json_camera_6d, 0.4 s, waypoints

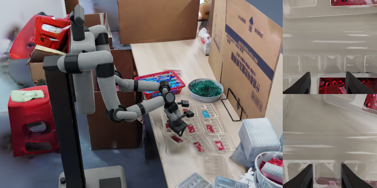R 207 219 1805, 20 72 66, 58 46 -67, 28. L 195 150 1954, 28 78 56, 8 56 -82, 36. Base. Camera 1283, 0 -83 -56
{"right": {"position": [0.207, 0.219, 1.805], "rotation": [0.788, -0.517, 0.334, 0.584, 0.456, -0.672], "gripper": 0.028}, "left": {"position": [0.195, 0.150, 1.954], "rotation": [0.957, -0.273, -0.100, 0.075, 0.564, -0.822], "gripper": 0.036}, "base": [0.000, 0.000, 0.000]}

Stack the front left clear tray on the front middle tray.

{"right": {"position": [0.208, 0.219, 1.805], "rotation": [0.791, -0.511, 0.335, 0.582, 0.461, -0.670], "gripper": 0.026}, "left": {"position": [0.195, 0.095, 1.965], "rotation": [0.956, -0.275, -0.104, 0.072, 0.563, -0.823], "gripper": 0.052}, "base": [0.000, 0.000, -0.001]}
